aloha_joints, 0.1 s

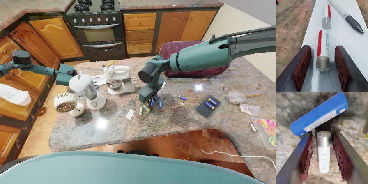R joints 25 113 127 63 138 -50 11, 497 -40 14, -1 0 -100, -76 65 1, 21. L joints -8 29 15 -72 -154 56 88, 622 421 19, 28 -77 -57, -94 -34 1, 26. Base. Head 5 57. Camera 212 7 523, 55 4 -84, 9 -100 1
[-0.148, 0.503, 0.263, -1.248, -2.682, 0.981, 1.535, 0.30, 0.432, 1.965, 2.219, 1.093, 2.411, -0.878, 0.197, 0.25, 0.000, 0.000, 0.000, 0.082, 0.997]

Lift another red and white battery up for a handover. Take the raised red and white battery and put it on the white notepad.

[-0.117, 0.501, 0.161, -1.248, -2.608, 1.008, 1.467, 0.29, 0.431, 1.965, 2.219, 1.093, 2.411, -0.878, 0.197, 0.05, 0.000, 0.000, 0.000, 0.082, 0.997]
